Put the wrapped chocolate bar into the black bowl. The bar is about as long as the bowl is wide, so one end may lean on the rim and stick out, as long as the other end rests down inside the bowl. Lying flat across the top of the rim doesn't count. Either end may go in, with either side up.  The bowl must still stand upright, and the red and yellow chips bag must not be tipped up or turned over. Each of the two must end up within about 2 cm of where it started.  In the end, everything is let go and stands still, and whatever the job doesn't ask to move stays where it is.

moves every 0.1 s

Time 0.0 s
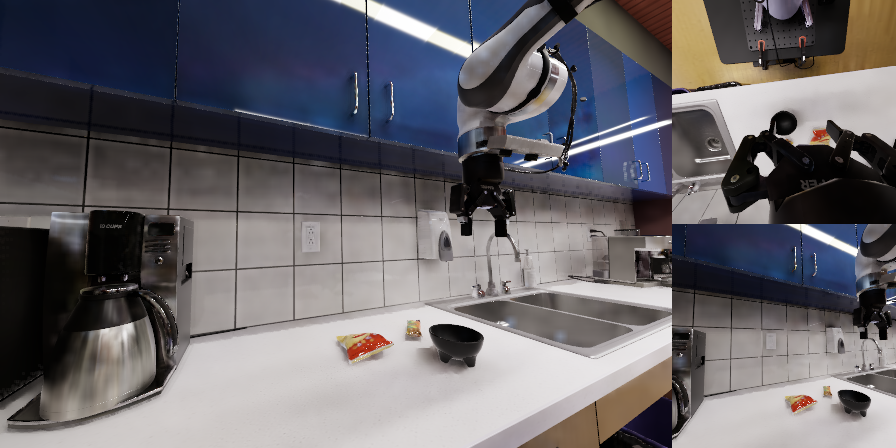C496 R577504368497600499404497471087e620422257

R499513505500502500478
R498526511499503500478
R496546524498508500482
R494560536497512500491
R493566549495515500500
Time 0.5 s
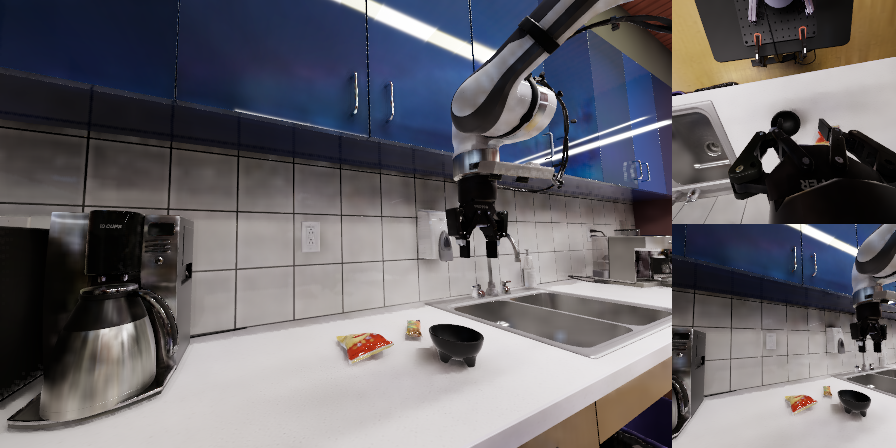C496 R576516374497600499403497476065e616420266

R491566557494518500500
R489560566493520500500
R487553574493521500500
R485547581493522500500
R484544584493522500500
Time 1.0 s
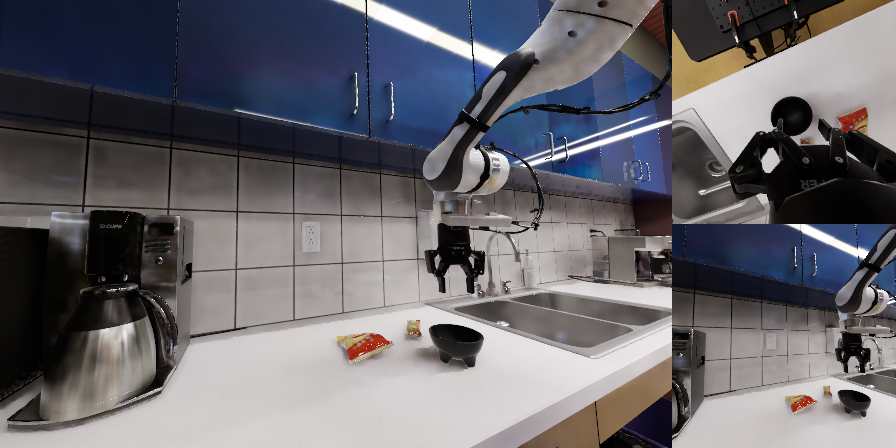C496 R573537395497600492400497500065e605419296

R483541587493522500500
R483539589494522500500
R483536590494521499500
R483533590493520499500
R484527582493516500500
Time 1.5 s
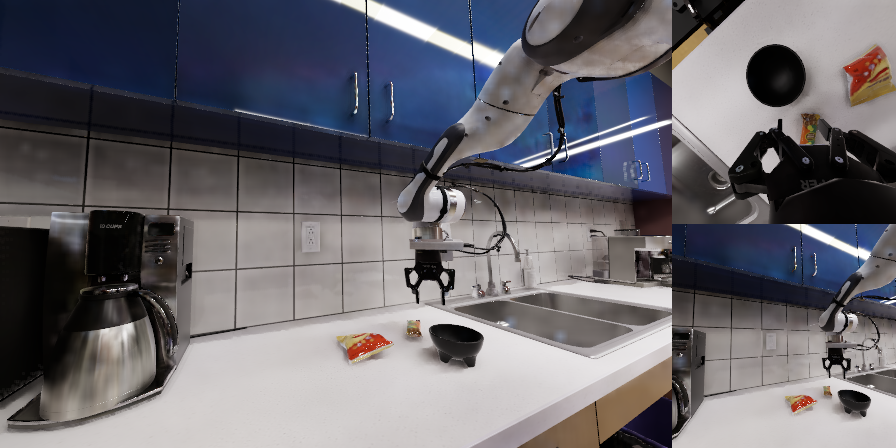C496 R568551423496599488403499524065e596431327

R485523576494514500500
R488516561495510500500
R490511548496508500500
R493505532497505501500
R495500519498504501500
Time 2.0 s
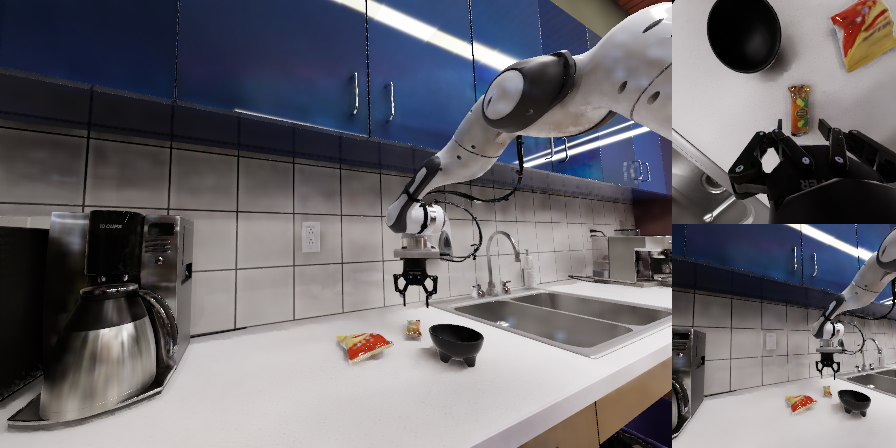C496 R564558441495599485405500533065e592445343

R497497511498503501500
R498495506498503501500
R498495504498503501500
R498496503
R499498503
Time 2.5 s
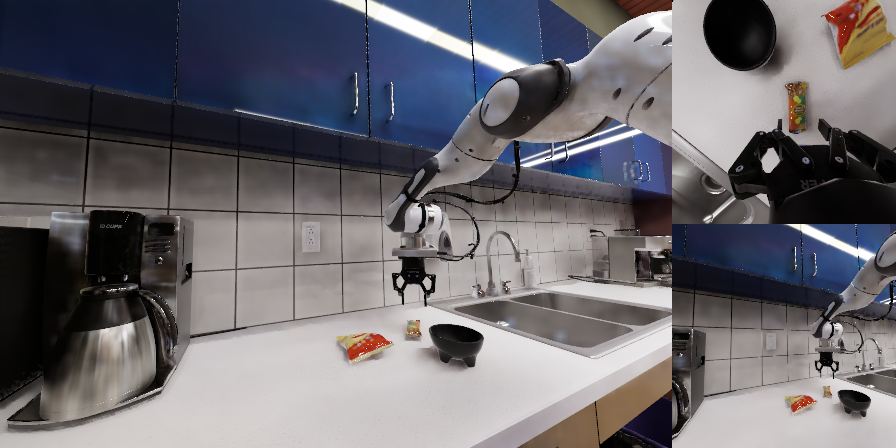C496 R564557443494598484406500535065e592447344

R500499502
hold
hold
hold
hold
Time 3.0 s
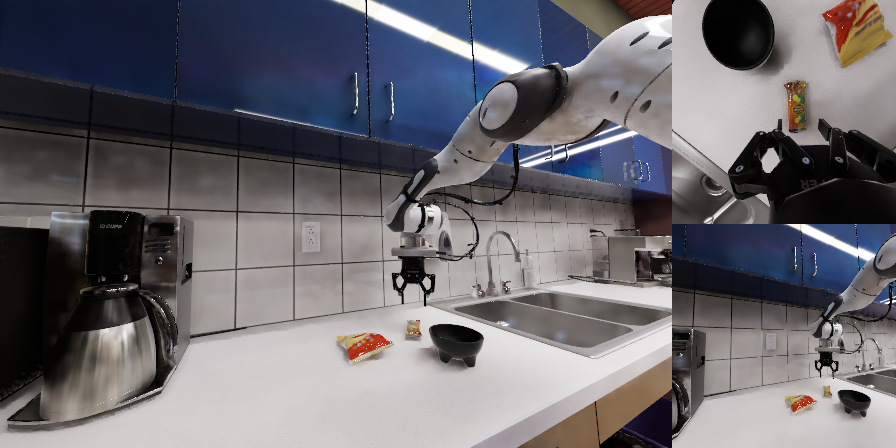C496 R564557443493598483407500536065e592448345

hold
R500515504501499499500
R500531509501498499500
R500544510
R500551511502497500500
R499543510502497500500
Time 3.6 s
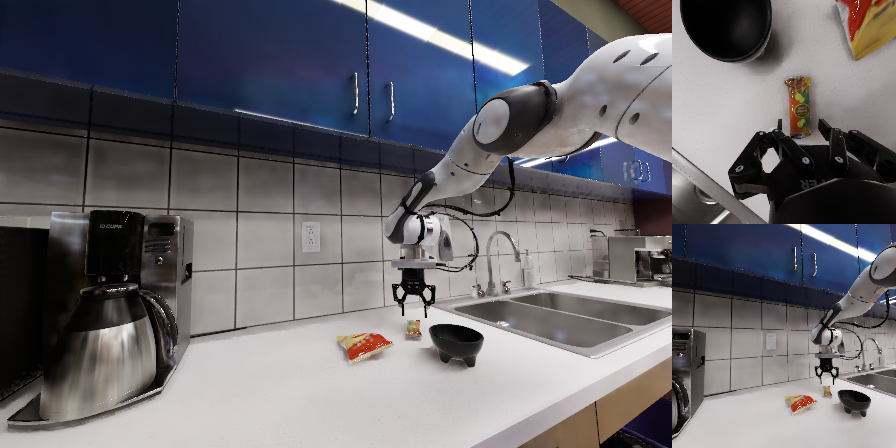C496 R564568444495598482407502536065e591453348

R499533508502497501500
R498517508502497501500
R497506507503497501500
R497500507503497502500
R498499506503497502500
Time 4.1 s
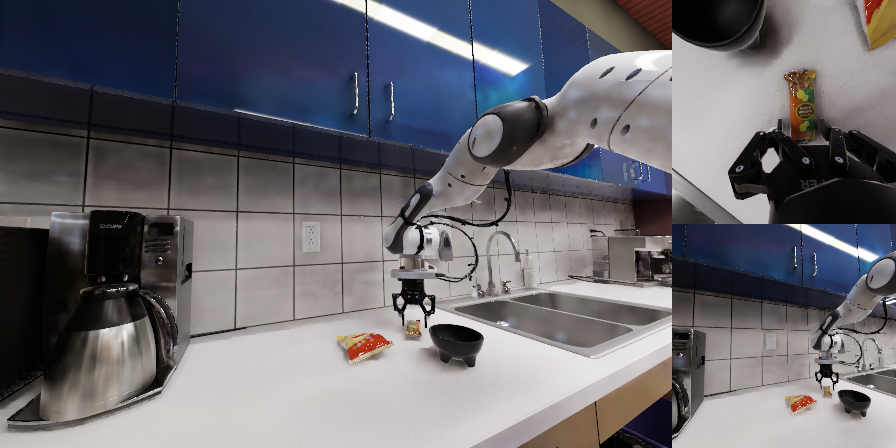C496 R564574445495598481407502536065e590457351

R498500505503497501500
R498501504502497501500
R499501502502497501500
hold
hold
